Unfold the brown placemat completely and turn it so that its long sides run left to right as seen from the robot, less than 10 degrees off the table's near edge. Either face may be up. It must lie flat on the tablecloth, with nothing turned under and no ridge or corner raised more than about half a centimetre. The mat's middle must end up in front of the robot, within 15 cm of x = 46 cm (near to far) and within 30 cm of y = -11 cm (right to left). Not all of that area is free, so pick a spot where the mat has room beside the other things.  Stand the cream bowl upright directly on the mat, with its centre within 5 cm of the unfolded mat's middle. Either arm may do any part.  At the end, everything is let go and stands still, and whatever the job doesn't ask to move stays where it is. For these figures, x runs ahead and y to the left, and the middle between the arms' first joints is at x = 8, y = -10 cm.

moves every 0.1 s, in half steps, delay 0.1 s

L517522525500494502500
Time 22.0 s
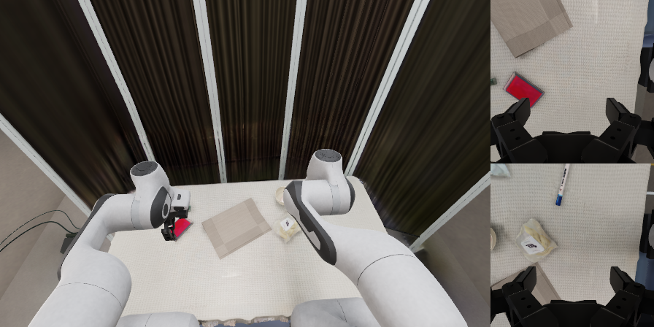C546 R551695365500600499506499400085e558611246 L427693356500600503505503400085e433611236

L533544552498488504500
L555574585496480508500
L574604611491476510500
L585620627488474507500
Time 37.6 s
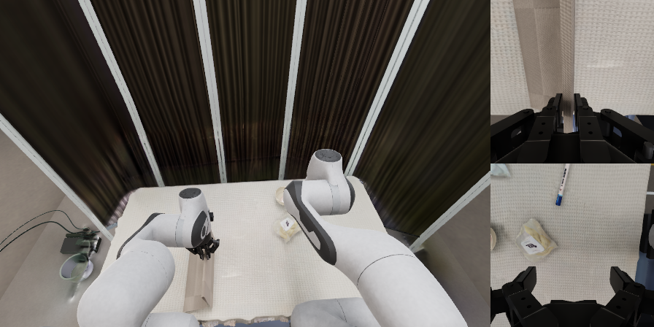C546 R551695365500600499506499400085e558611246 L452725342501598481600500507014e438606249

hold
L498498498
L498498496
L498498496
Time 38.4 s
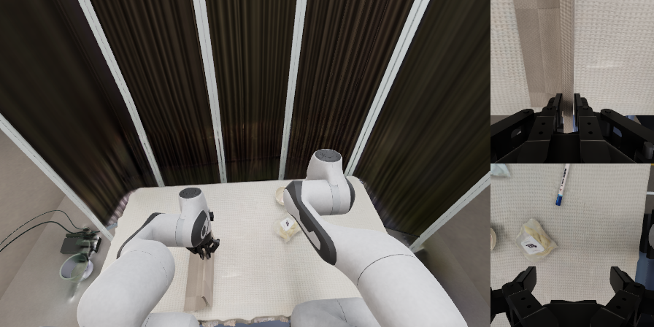C546 R551695365500600499506499400085e558611246 L452725342501598481600500507014e438606249

L498498496
L496498496
L496498496
L496498496
L474510494
L452520491500502500490
L436536490
L428548494
L436566498502506504490
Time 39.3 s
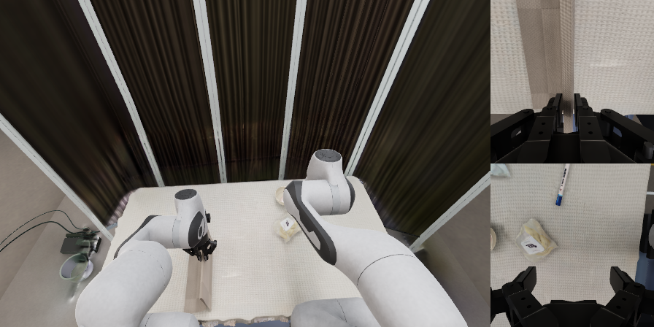C546 R551695365500600499506499400085e558611246 L449727341503598480600498509014e438606250

L448578499502508506490
L476590503502508506490
L498598506500510504490
L532602508498510504490
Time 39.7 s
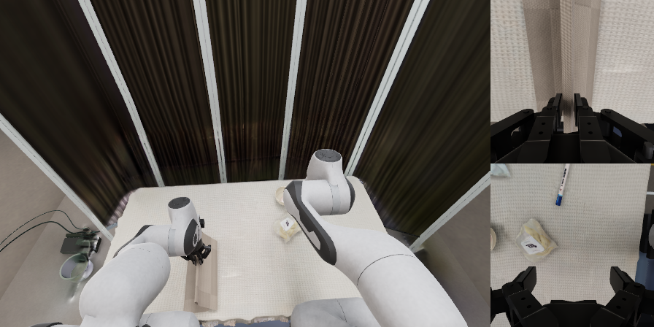C546 R551695365500600499506499400085e558611246 L443735340503598482600499510014e438605253

L560600510496508504490
L592594509496506502490
L614588511
L623580513
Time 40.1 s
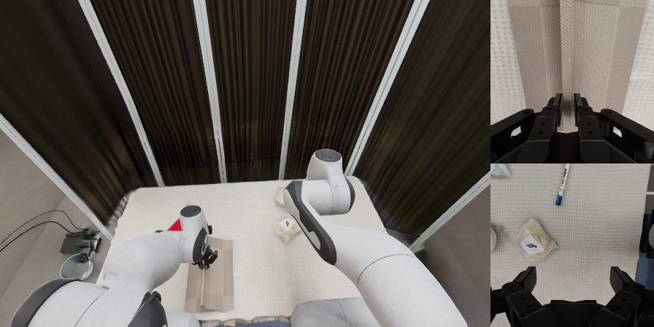C546 R551695365500600499506499400085e558611246 L449747340500598482600502507014e438603267

L627576517
L617568519496502496490
L605564516496502496490
L583554515496502496490
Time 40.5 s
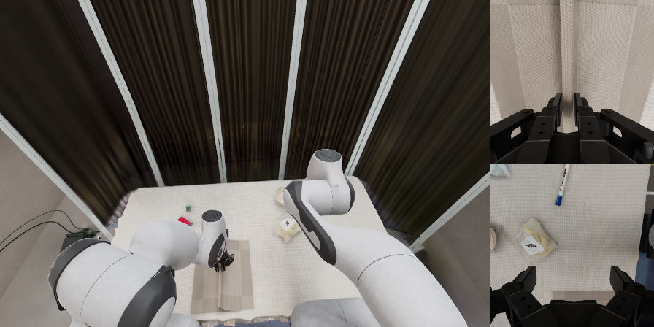C546 R551695365500600499506499400085e558611246 L464754340499598482600502507014e440604279

L563548512
L541536510
L527528510
L518522507500506498490
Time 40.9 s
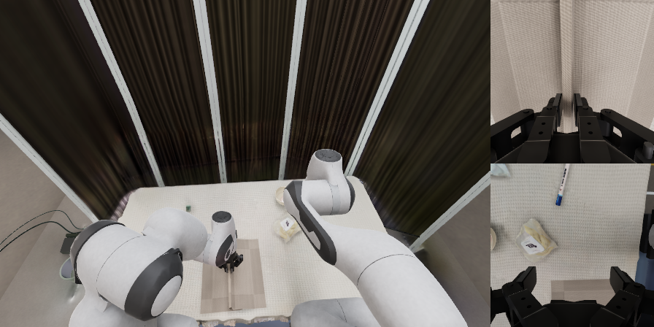C546 R551695365500600499506499400085e558611246 L473759341501598481600501508014e441605289

L514520507500506500490
L514518507500506500490
L514518507500506500490
L514518505
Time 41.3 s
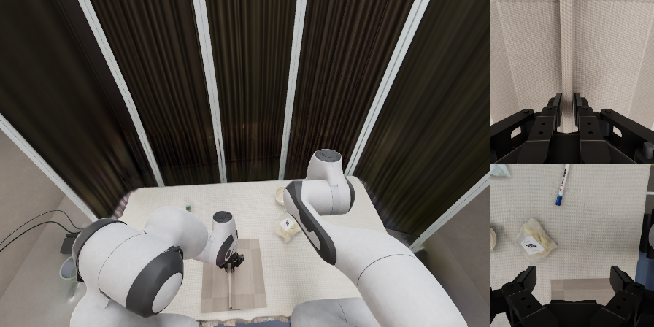C546 R551695365500600499506499400085e558611246 L473760342500598481600501507014e441606291

L512516505
L508510502
L502504500
hold
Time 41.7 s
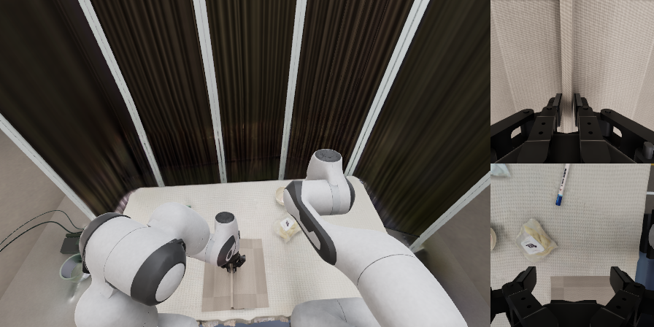C546 R551695365500600499506499400085e558611246 L475762342501598481600500506014e441607295

L496496500
L494496500
L494496500
L494496500
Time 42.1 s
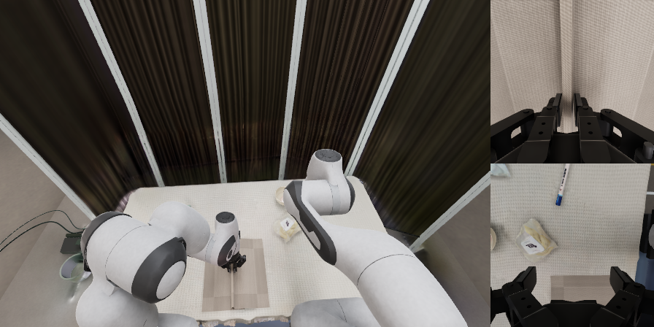C546 R551695365500600499506499400085e558611246 L476762342501598480600500506014e441607296

L494496500
L494496500
L494496500
L494496500
L494496500
L494496500
L494496500
L494496500
L494496500
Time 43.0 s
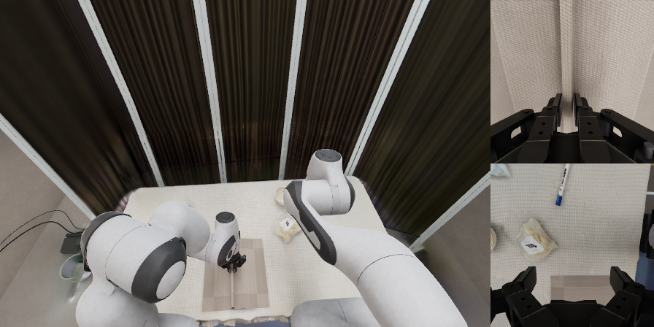C546 R551695365500600499506499400085e558611246 L476762342501598480600500506014e441607296

L496496500
L496496500
L496496498
L496496498
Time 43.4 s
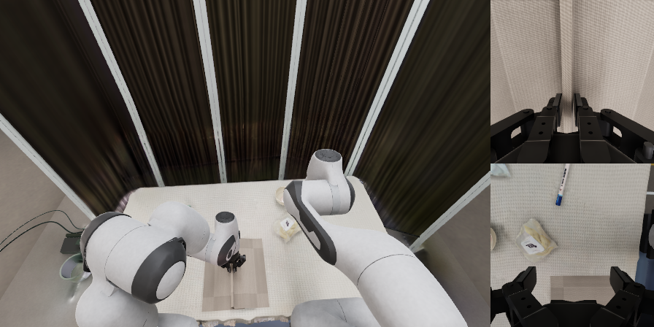C546 R551695365500600499506499400085e558611246 L475762342501598481600500506014e441607295

hold
hold
hold
hold
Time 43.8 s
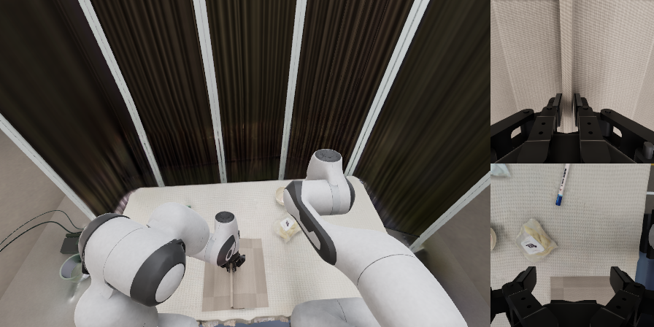C546 R551695365500600499506499400085e558611246 L475761342501598481600501506014e441606294

hold
hold
hold
L494480500
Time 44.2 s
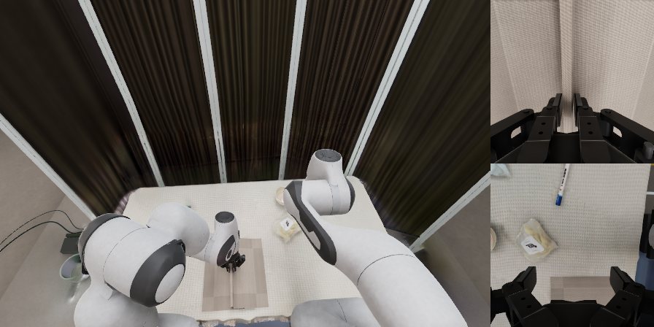C546 R551695365500600499506499400085e558611246 L475761342500598481600501506014e441606294

L484458501
L474430500
L470406500
L464396500
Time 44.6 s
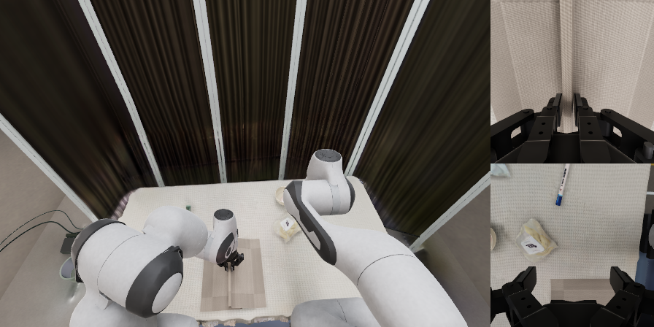C546 R551695365500600499506499400085e558611246 L472757342499598479600502506014e441605288

L460394498504500496490
L452406495504500494490
L446418493504500494490
L436438492502500492490
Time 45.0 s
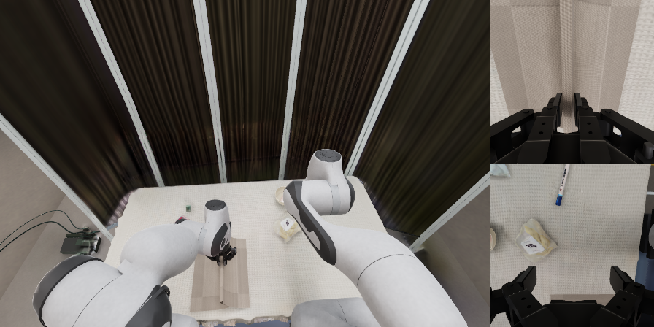C546 R551695365500600499506499400085e558611246 L465742342498598480600504506014e440603270

L428452492502500492490
L418466491502502492490
L410474493502502494490
L416478493
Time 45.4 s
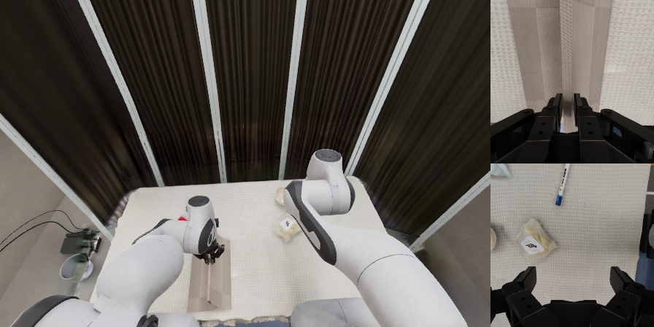C546 R551695365500600499506499400085e558611246 L453735341500598480600502507014e438605257

L422480495
L442484499
L458486500
L476490501502506498490
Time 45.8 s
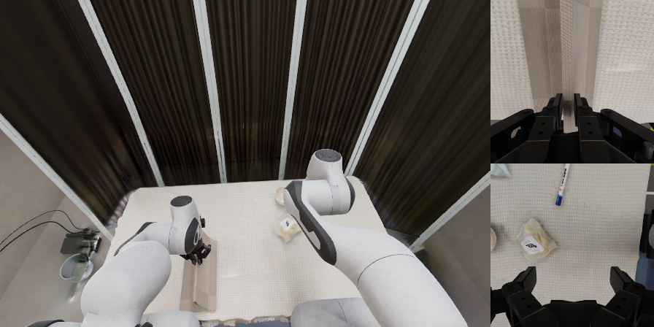C546 R551695365500600499506499400085e558611246 L443733340501598481600501508014e439606252

L488492503502506498490
L496492504502506498490
L498494504
L498494504
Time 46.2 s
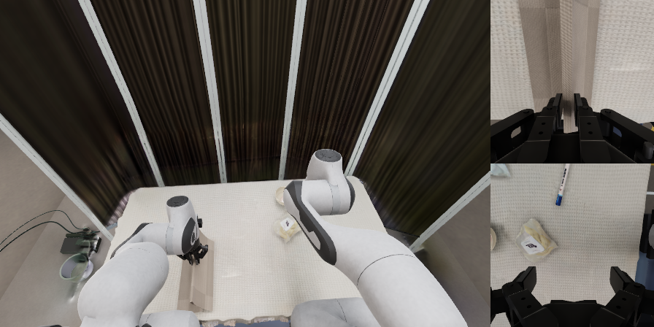C546 R551695365500600499506499400085e558611246 L440733340501598481600501508014e439606251

L498494504
L498494504
L498494504
L500496502
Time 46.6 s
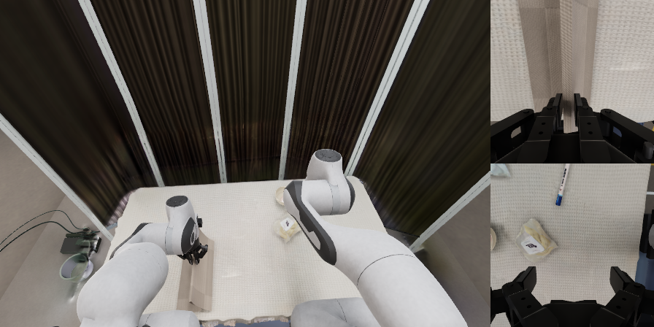C546 R551695365500600499506499400085e558611246 L440732340501598481600500506014e439606251

hold
hold
hold
hold
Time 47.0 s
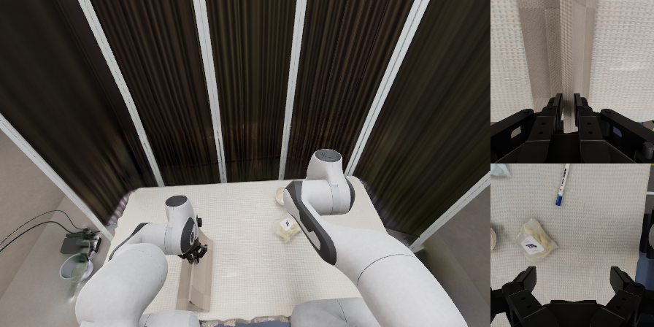C546 R551695365500600499506499400085e558611246 L440732340501598482600500506014e439606250

L510516503
L518530503496500500490
L534552504
L552572507
L570588510
L584596509496496498490
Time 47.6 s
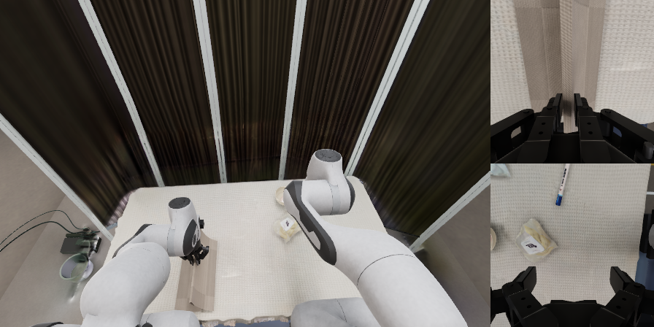C546 R551695365500600499506499400085e558611246 L441735340499598482600502504014e439605254

L598600510496494496490
L606600510496492494490
L614598511496492494490
L622596511494490494490
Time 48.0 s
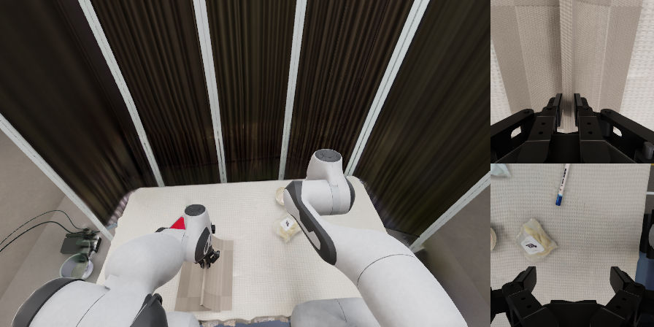C546 R551695365500600499506499400085e558611246 L450746341497598483600503502014e439604267

L621586513494490492490
L617580513494492492490
L599568512494492494490
L582558511494492494490
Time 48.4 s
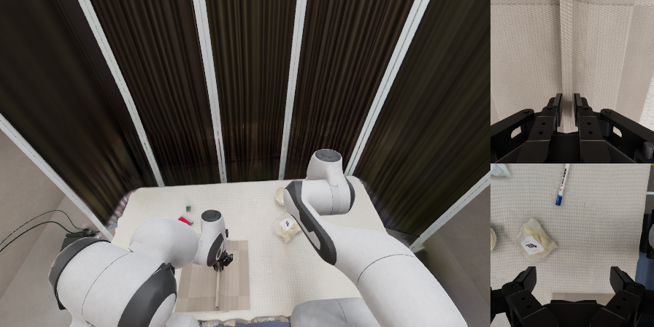C546 R551695365500600499506499400085e558611246 L463756341498598483600502503014e440604281

L560544508494492496490
L544534507496494496490
L532528504496494496490
L528524504496494498490
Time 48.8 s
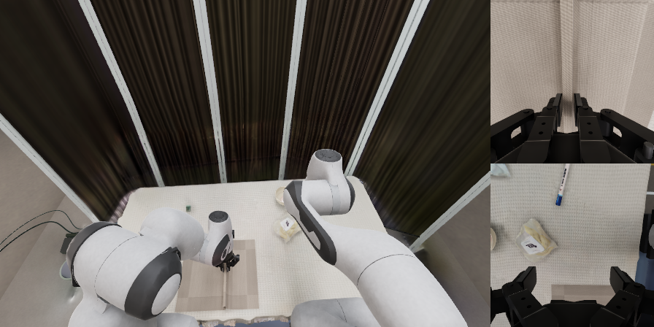C546 R551695365500600499506499400085e558611246 L469759342499598482600501504014e440605289

L528522504498494498490
L528522504498494498490
L526522502496496496490
L520520497
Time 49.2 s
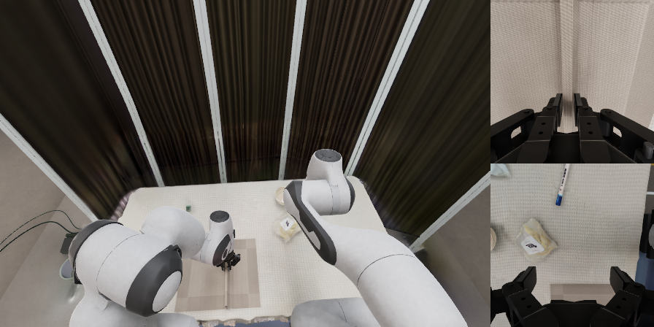C546 R551695365500600499506499400085e558611246 L470759343499598482600502505014e440605290

L512516497
L504510494
L500504494
L496498496
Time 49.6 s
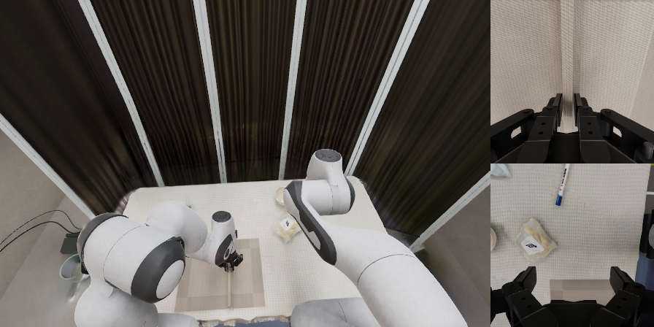C546 R551695365500600499506499400085e558611246 L473762343501598480600500506014e440607295

L494496498
L494494498
L494494498
L494494498
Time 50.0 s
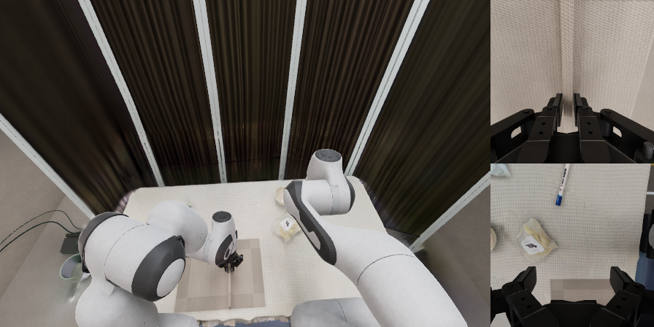C546 R551695365500600499506499400085e558611246 L473763343501598480600500506014e440607296

L494494498
L494494498
L494494498
L494494498
L494494498
L494494498
L494494498
L494496498
L496496498
hold
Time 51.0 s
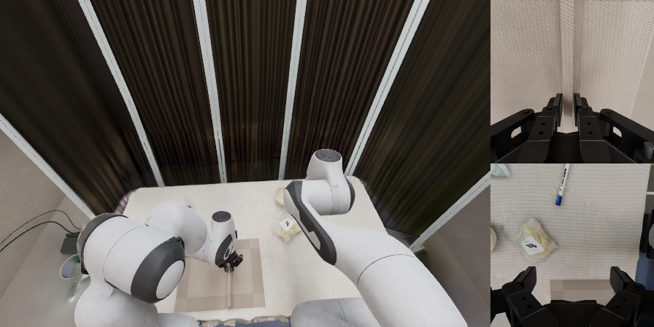C546 R551695365500600499506499400085e558611246 L472762343501598480600500506014e440607295

hold
hold
hold
hold
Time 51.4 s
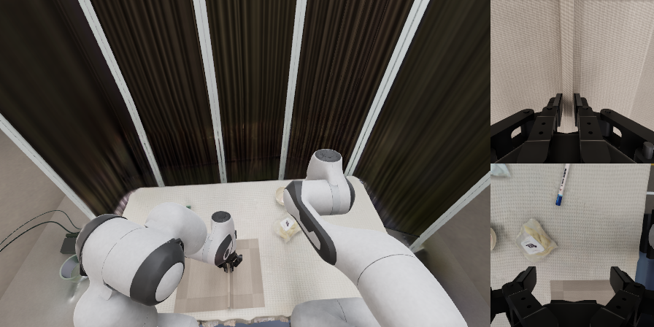C546 R551695365500600499506499400085e558611247 L472762342501598480600500506014e440606294

R499510520 L502502500500500500540
R498520542498500500500 L502502500500500500540
R494536570496500500495 L502502500500500500540
R492548594494500500495 L502502500500500500540
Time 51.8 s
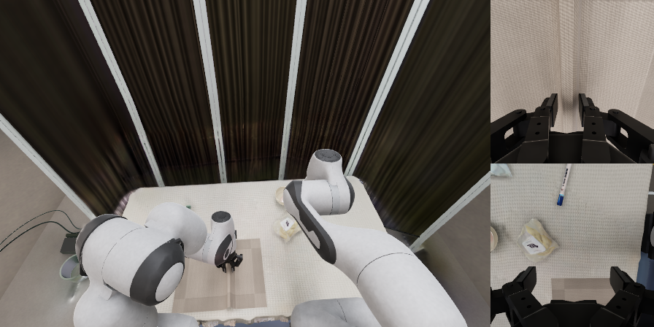C546 R551696366500600500506500400085e558610249 L472762342501598480600500506031e440606294

R491556612492500500492 L502466500500500500540
R489560620490500499500 L502430500500500500536
R489560624490500499494 L486392503502500500524
R487558621490500499500 L469364510504502502512
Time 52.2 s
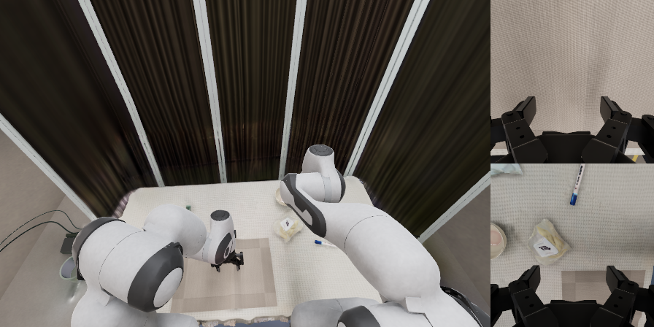C546 R550702378500600498505498400076e557605264 L472758341502598478600500507078e440605289

R487556621490500499494 L429366514506502502500
R485554619492500500500 L393380518506500502500
R485554619492500500494 L365402516
R485556619494500500500 L347420513
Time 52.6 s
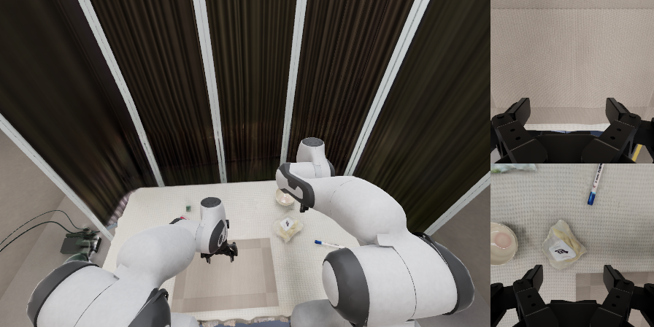C546 R550709392501600495505495400070e556603283 L465742343501598479600500505085e440603269

R483556619494500502494 L339430511
R483558619494500502500 L337430510
R481558619494500502494 L339428511
R481558621494500502500 L341426513
